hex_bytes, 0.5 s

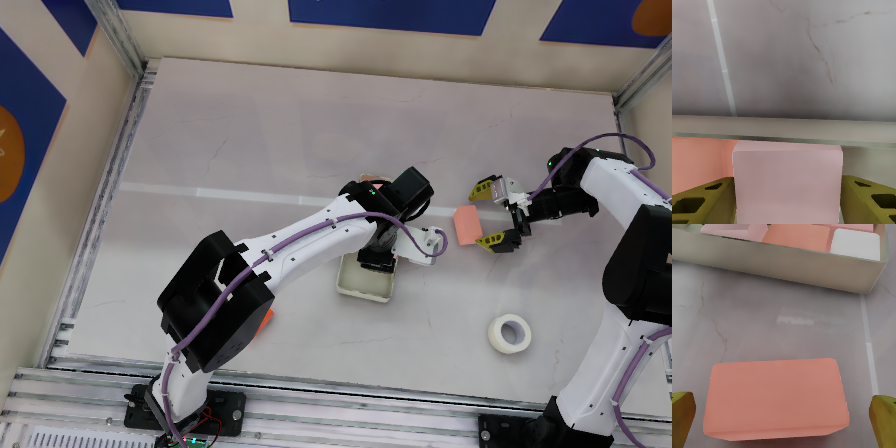R 292 754 327, -85 52 -2, -3 0 100, 87. L 106 753 266, 23 97 12, -21 17 -96, 52. Camera 802, 1 92 39, 100 -1 0

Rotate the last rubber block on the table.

8017FD8058008008000FE7FF801800800800800943
